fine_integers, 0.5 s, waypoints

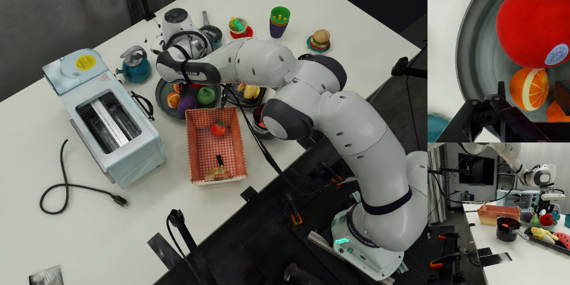R 782 79 45, 8 3 -100, -95 31 -7, 60. Camera 113 469 1059, 35 -29 -89, -65 -76 -1
78196,7902,4484,-18054,24723,-375,5974

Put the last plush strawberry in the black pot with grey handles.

70749,9931,14126,-24742,20335,-2589,5990
